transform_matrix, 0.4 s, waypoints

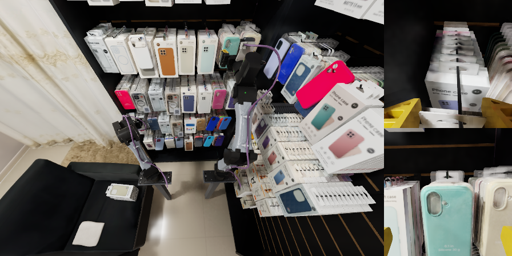R 364 -232 931, 97 1 23, 1 -100 0, 91. L 447 411 385, 95 9 -28, 10 -100 2, 49. Camera -256 -7 1181, 61 -3 -80, -4 -100 2
right matrix: -0.235 0.009 0.972 0.364 -0.005 -1.000 0.008 -0.232 0.972 -0.003 0.235 0.931; gripper: 0.091
left matrix: 0.282 0.097 0.955 0.447 0.048 -0.995 0.086 0.411 0.958 0.022 -0.285 0.385; gripper: 0.049

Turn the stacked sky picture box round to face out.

right matrix: -0.234 0.007 0.972 0.364 -0.005 -1.000 0.006 -0.232 0.972 -0.003 0.234 0.931; gripper: 0.092
left matrix: 0.274 0.070 0.959 0.418 0.033 -0.997 0.063 0.407 0.961 0.014 -0.275 0.398; gripper: 0.043
